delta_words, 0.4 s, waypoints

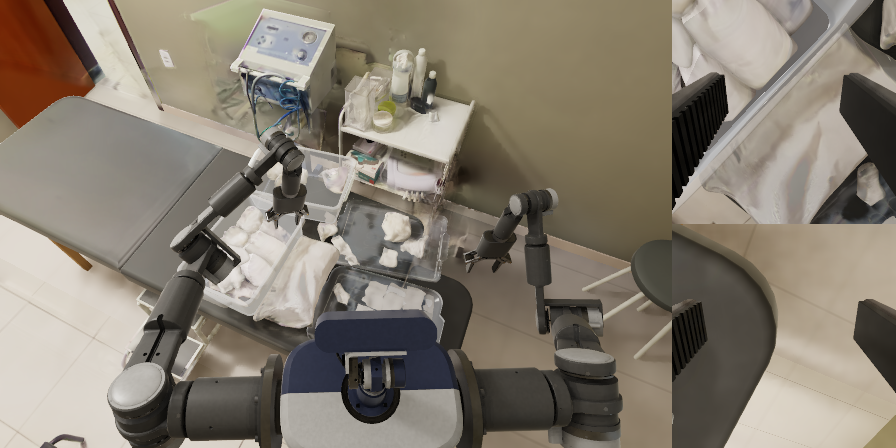R 444 1160 598, -1 100 -4, 100 2 1, 75. L -171 1032 700, -18 98 12, 95 13 29, 58. Camera 1276, -1 83 56, 100 2 0

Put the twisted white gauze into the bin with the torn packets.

R right 0 L right 114 down 104 away 38 tipaway 6 tipright 2 open 1
